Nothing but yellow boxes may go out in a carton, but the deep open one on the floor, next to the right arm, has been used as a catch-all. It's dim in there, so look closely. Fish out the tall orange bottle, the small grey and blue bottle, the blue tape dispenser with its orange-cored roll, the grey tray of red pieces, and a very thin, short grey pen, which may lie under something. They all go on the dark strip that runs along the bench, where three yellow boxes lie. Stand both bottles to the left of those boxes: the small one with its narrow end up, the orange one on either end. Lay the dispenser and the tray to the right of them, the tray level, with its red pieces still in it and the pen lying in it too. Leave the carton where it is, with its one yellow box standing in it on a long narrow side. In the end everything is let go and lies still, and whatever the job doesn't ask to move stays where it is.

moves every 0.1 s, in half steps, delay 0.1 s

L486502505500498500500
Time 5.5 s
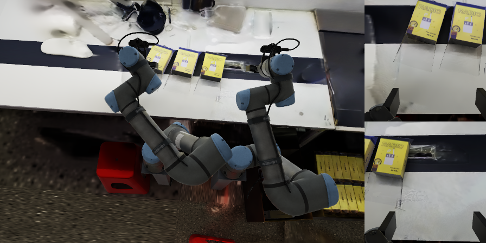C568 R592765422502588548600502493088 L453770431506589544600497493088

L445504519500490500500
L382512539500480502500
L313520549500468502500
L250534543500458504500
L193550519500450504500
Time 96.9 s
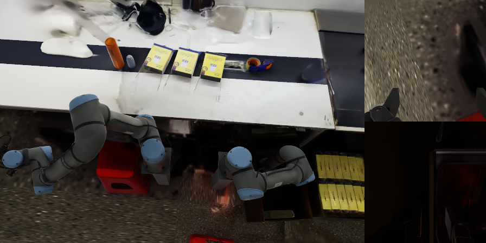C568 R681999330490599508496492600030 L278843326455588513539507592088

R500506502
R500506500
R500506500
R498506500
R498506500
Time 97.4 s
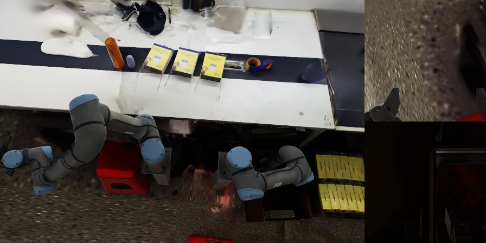C568 R681999331490599508496492600030 L278843326455588513539507592088

R500504500
R502502502502500500470
R500500502502500500470
R500500500500500500471
R500500498500500500488
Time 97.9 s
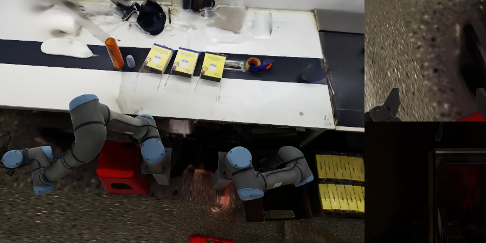C568 R681999331490599508496491600008 L278843326455588513539507592088

R500498500
hold
hold
hold
hold
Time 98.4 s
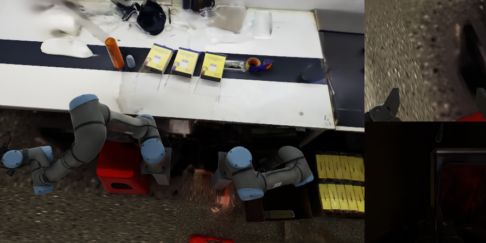C568 R681999331490599508496491600003 L278843326455588513539507592088

hold
R502466500
R502432500
R502390498
R502376498
R500366494504500502497
R502368494
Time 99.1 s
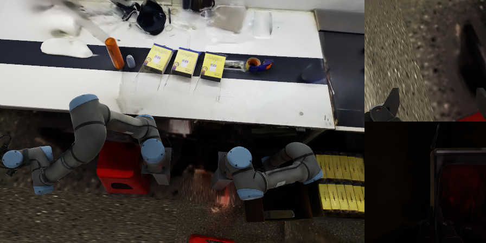C568 R681999330489599508496491600003 L278843326455588513539507592088

R502368496504502502497
R500368500502502502497
R500366504
R500368506500500504497
R500368508
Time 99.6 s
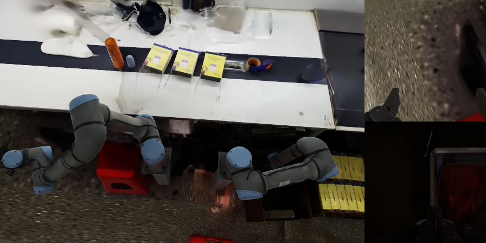C568 R680994330488599511497489599003 L278843326455588513539507592088

R501368510
R499368512498502502497
R501368514
R503368514498502502497
R505368512498502502497
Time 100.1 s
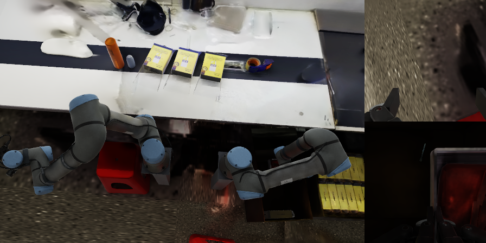C568 R680964332485598510498490599003 L278843326455588513539507592088

R509368513
R509368513498502502497
R511368513498502500497
R511368513496504500497
R515368515
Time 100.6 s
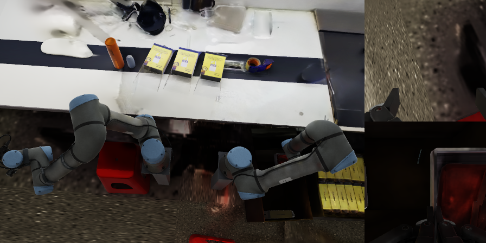C568 R682935335484598509500491600003 L278843326455588513539507592088

R515368515498504498497
R517370515498504498497
R515370515498506498497
R517370517496506498497
R517368515498506498497
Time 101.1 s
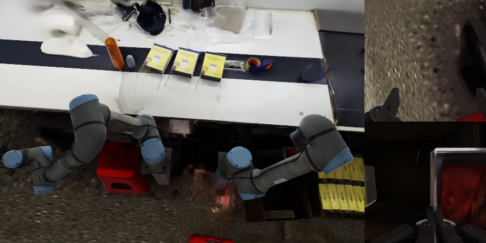C568 R685908338485599507503493600003 L278843326455588513539507592088

R517370515498504498497
R521368515498504496497
R519368517498504496497
R519368517496506496497
R519368517498506496497
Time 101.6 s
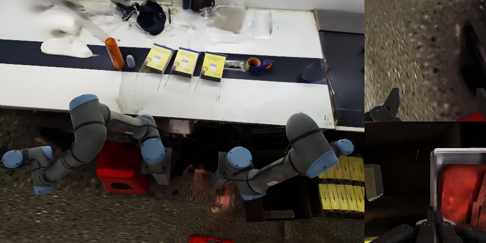C568 R688876341487599506507495600003 L278843326455588513539507592088

R519368517498506496497
R517380513
R513394513498504496497
R508440508
R504474506
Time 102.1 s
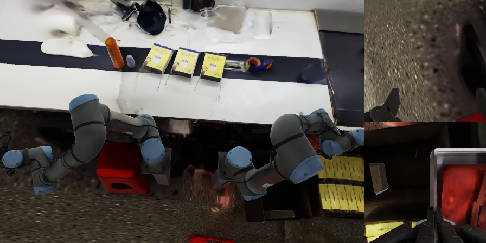C568 R692849344489599504511497599003 L278843326455588513539507592088

hold
hold
R509500519
R530498570
R555496647498498500497
R566500728
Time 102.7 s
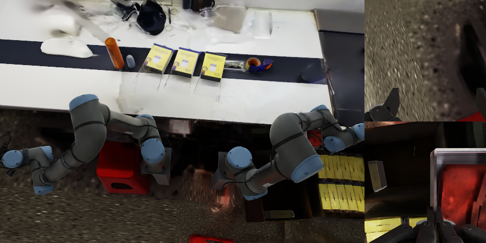C568 R695847352490599504511497599003 L278843326455588513539507592088

R554506795
R529508707
R504514732498498500497
R474522772
R475520748
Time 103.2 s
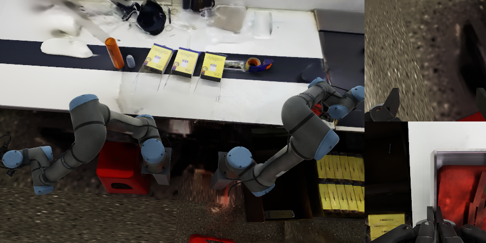C568 R703848405490599503510498599003 L278843326455588513539507592088

R444526736498498502497
R416532739
R423526717
R416528669498498500497
R420524641
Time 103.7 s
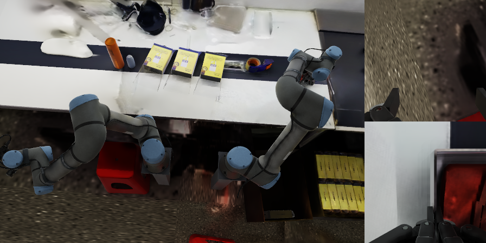C568 R689854458489599502509499600003 L278843326455588513539507592088

R417526645
R462514562
R489506515
hold
hold
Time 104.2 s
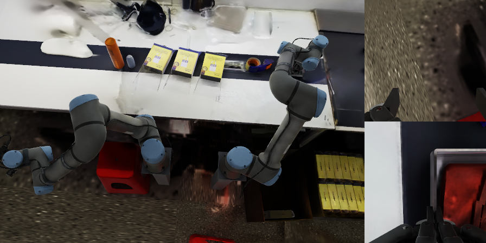C568 R678857478490599501508500600003 L278843326455588513539507592088

hold
R500504500
R500506500
R500508500
R500508500
R500506500
R500506500
R500508500
R500508500
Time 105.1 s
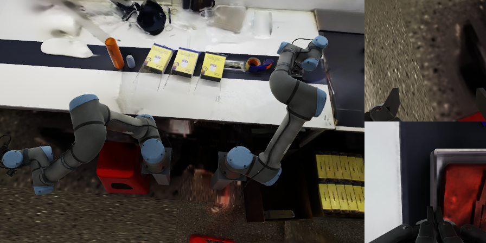C568 R678858478490599501508500600003 L278843326455588513539507592088

R500508498
R500506498
R500506498
R500506500
R500506500
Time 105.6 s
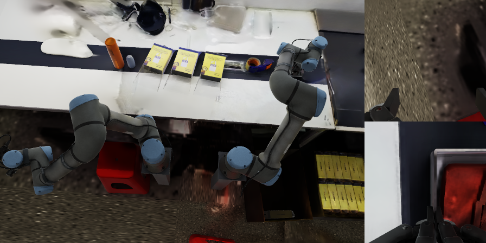C568 R678860478490599501508500600003 L278843326455588513539507592088

R500506500
R500504500
R500506500
R500506498
R500506498
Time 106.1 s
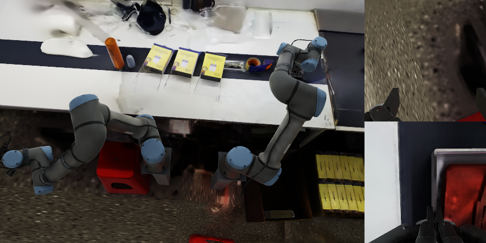C568 R678860478490599501508500600003 L278843326455588513539507592088

R500500500
hold
hold
hold
hold
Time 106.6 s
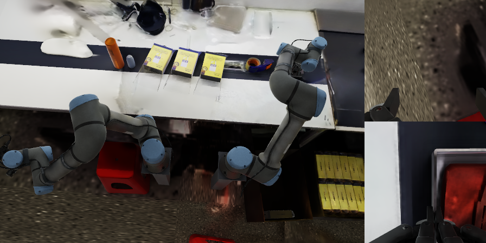C568 R678860478490599501508500600003 L278843326455588513539507592088

R500500500500500500527
R500500500500500500527
R500500500500500500527
R500500500500500500513
R500498500
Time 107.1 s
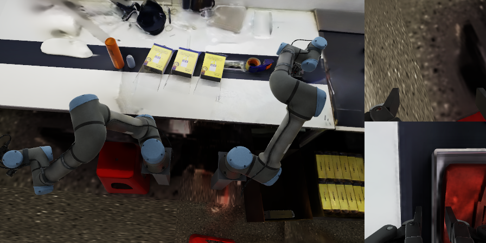C568 R678861478490599501508500600030 L278843326455588513539507592088

hold
R504468494
R507440490502500498500
R514412461506500494500
R518410437508502492500
R519414413507502490500
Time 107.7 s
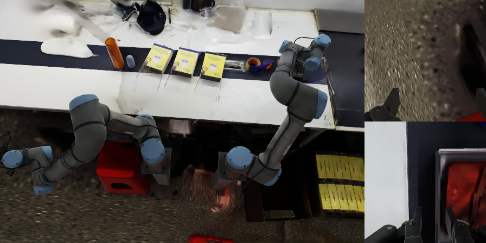C568 R679851474491600502508499600030 L278843326455588513539507592088

R519418409507504490500
R518422405507502488500
R518424405507502488500
R518426405507502488500
R518426403507502488500
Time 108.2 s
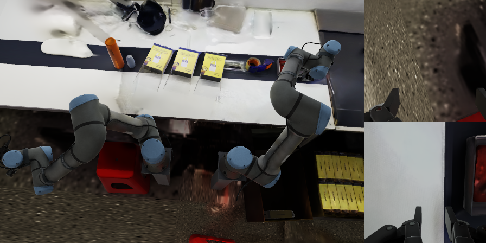C568 R683833453500600508510492599030 L278843326455588513539507592088

R518426403507502488500
R516424403507502488500
R516426403509504489500
R516424403509504489500
R518426403509502489500
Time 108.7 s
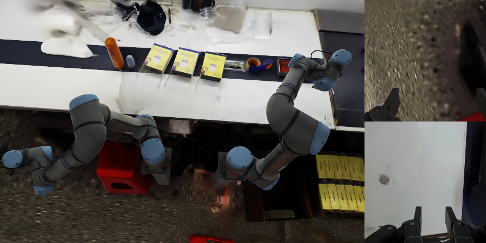C568 R687817432509599514511486598030 L278843326455588513539507592088

R516424405507502488500
R515434413505502490500
R513442423505502490500
R507468453504500494500
R503486480
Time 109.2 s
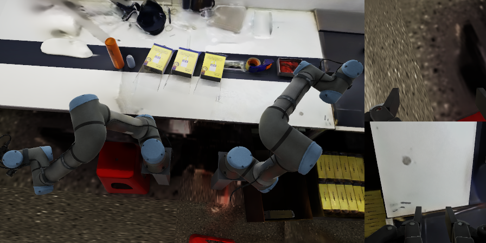C568 R690803414516597518511480597030 L278843326455588513539507592088

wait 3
R509514491498502500500
R538558468494504502500
R574626427488510507500
R603696378483512511500
R608754323479516515500
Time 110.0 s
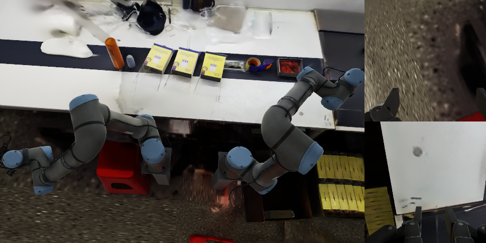C568 R699815404516598514514483598030 L278843326455588513539507592088

R568678368485510511500
R548702333485514515500
R525738286483516521500
R518716305485514519500
R475714291487514521500
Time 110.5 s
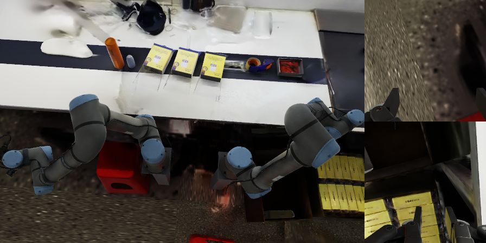C568 R713866363504600499527500596030 L278843326455588513539507592088

R427734260489516525500
R429710282491514523500
R390688302495514522500
R346686305497514524500
R357666324497514524500
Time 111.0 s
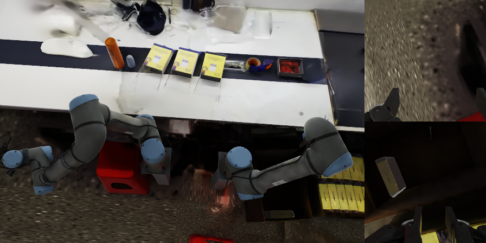C568 R698910318488599493536510593030 L278843326455588513539507592088

R345634361499512522500
R330620380503512520500
R345606395503510518500
R366576430503508514500
R387558453503508512500
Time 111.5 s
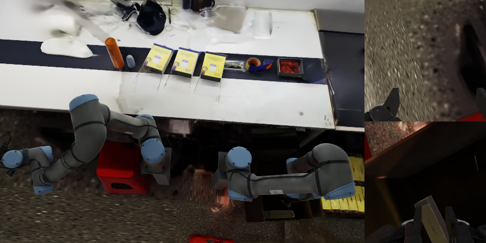C568 R663941287471596496542516589030 L278843326455588513539507592088

R381558451503508514500
R449524481502504506500
R486506495
hold
hold
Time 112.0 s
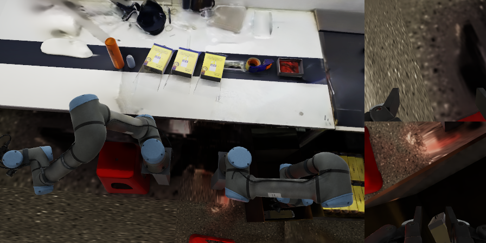C568 R647948281466594498544518588030 L278843326455588513539507592088

hold
R504510506
R523536519502498500500
R550576537506494500500
R572616558508492500500
R579652579510490501500
